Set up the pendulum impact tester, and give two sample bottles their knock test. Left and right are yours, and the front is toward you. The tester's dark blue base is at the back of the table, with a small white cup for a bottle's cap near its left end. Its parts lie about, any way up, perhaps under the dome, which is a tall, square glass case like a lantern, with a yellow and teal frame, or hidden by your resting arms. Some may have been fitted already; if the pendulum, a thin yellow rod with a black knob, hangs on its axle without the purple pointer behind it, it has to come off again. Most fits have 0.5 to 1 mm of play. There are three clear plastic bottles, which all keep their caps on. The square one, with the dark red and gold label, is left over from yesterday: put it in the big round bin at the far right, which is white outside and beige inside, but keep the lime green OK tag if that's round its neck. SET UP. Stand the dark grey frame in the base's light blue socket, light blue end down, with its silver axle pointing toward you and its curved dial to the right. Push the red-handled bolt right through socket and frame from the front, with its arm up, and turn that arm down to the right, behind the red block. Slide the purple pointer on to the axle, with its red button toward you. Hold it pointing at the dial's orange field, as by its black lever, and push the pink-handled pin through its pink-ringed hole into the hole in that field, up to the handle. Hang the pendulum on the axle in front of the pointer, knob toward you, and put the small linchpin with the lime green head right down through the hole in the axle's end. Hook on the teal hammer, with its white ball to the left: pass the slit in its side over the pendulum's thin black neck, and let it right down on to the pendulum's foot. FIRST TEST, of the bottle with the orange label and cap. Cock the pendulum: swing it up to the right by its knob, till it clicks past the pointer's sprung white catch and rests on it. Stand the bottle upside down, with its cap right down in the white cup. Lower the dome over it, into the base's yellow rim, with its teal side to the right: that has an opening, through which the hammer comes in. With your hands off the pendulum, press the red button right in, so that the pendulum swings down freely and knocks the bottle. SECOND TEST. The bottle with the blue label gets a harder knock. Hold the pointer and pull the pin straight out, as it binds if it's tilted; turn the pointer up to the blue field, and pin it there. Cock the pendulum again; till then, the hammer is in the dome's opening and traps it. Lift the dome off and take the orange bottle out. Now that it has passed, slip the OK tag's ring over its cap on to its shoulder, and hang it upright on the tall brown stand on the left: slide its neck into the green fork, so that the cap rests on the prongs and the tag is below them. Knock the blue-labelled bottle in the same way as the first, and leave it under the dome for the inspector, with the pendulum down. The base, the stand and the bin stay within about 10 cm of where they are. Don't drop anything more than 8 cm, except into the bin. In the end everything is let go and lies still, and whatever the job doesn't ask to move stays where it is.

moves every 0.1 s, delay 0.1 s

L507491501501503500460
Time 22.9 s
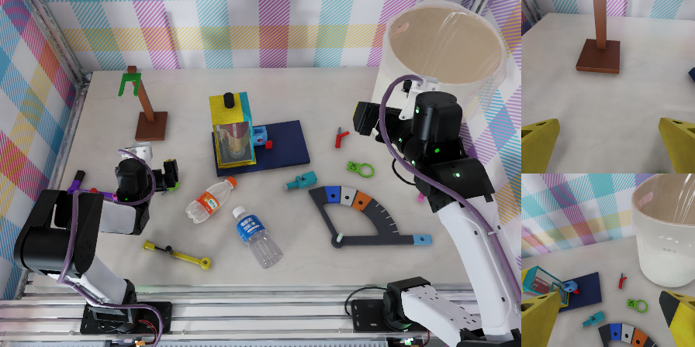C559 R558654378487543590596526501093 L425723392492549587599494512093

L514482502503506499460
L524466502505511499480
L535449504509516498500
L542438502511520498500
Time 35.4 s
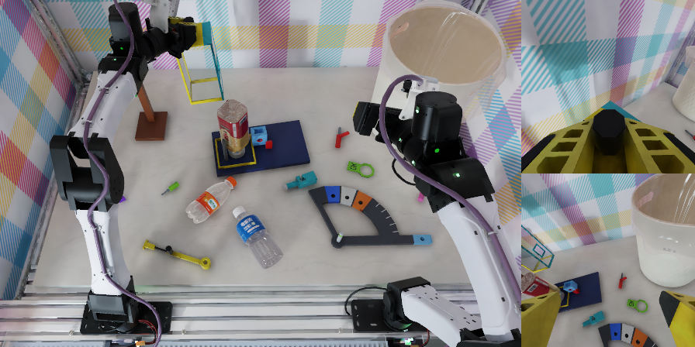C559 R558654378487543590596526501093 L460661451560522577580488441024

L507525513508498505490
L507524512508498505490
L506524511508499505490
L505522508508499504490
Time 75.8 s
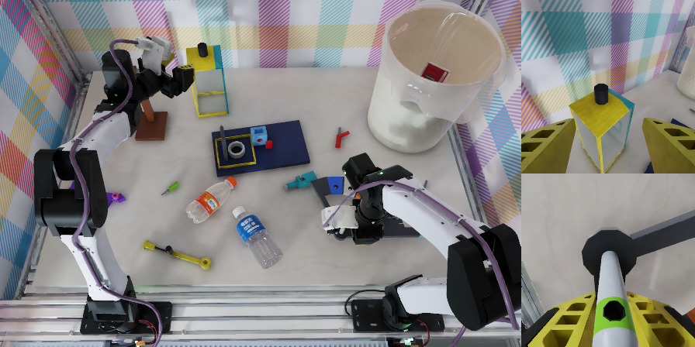C559 R559722340498600501500499600022 L451667431558516580581496442062

R486484536517508501490 L490477452503506494500
R483483541520510502490 L491483451503506493500
R481484546522510504490 L491481449505507493500
R478482550524511505490 L492478448507508493500
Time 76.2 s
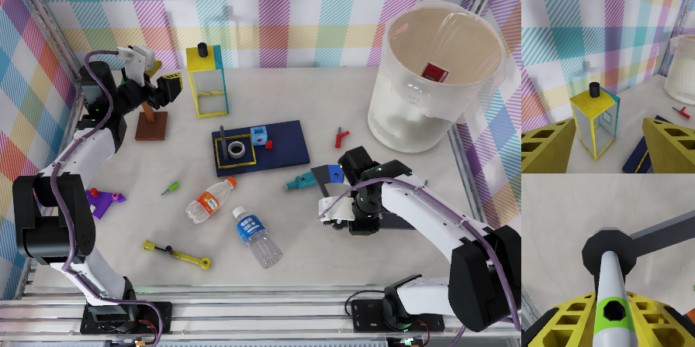C559 R557719345500600510506490599022 L446666418561514578579492440062

R476480553525511507490 L493478447509508494500
R474477554526511507490 L495482446509508494500
R478482546521509507490 L499485460507507496500
R477481545521510507490 L499489461507508496500
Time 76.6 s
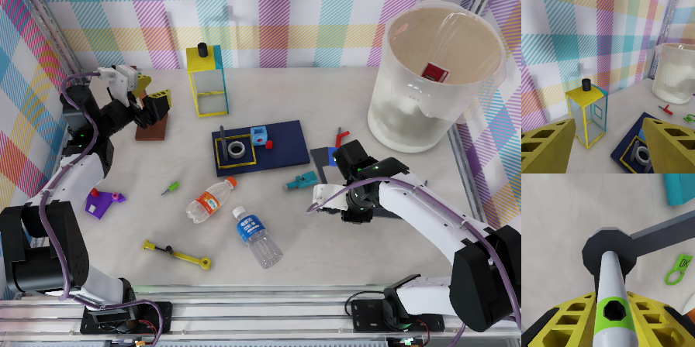C559 R552715353499597524513476596022 L443663404564507576576491436062

R476479546522510508490 L499494458507508496500
R472474550524511510490 L497501450506508496500
R476477545522509509490 L500496461506507497500
R475474545522509510490 L502495462507508498500
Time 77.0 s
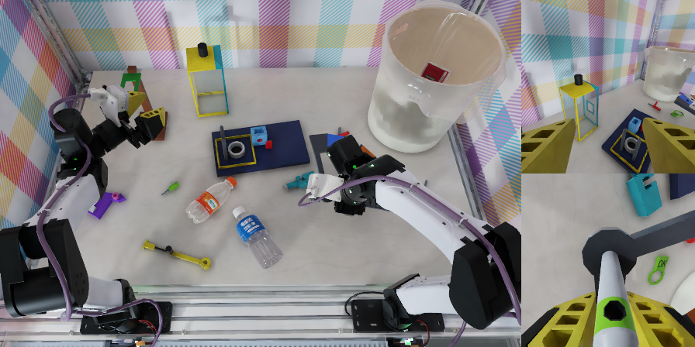C559 R549712359497594534521468592022 L441666393568502574573490433062

R474472545523510511490 L503499459507508499500
R470467548525510512490 L501508451506508498500
R474471544523509511490 L503503462505507499500
R473468544523510512490 L505503463506508500500
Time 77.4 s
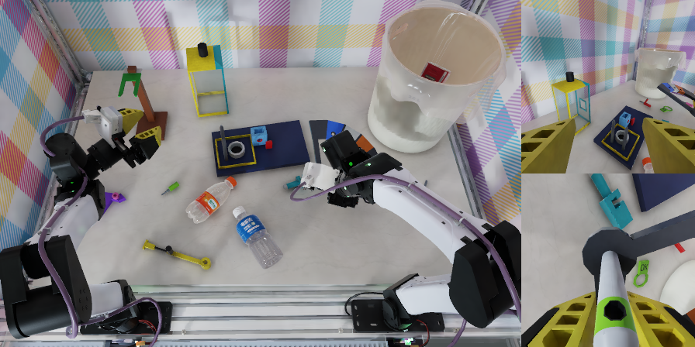C559 R545709364496590543527460587022 L440669383571498571570491429062

R472465545524510514490 L505506461506508500500
R469461546525511515490 L505513455505508500500
R465454549528512518490 L506513456504508501500
R462448550529513520490 L508509459505508502500
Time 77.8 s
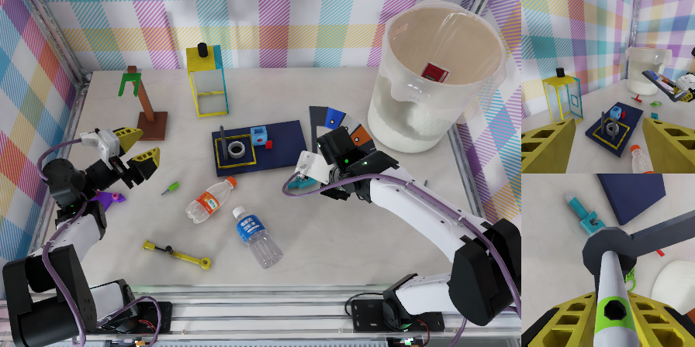C559 R541704370494585552536453581022 L441674372574496567567493426062

R467453545526511518490 L507504469504506502500
R467449544527512520490 L506501480503505501500
R467446543528513522490 L504499489501504500500
R470451538525511520490 L502500492
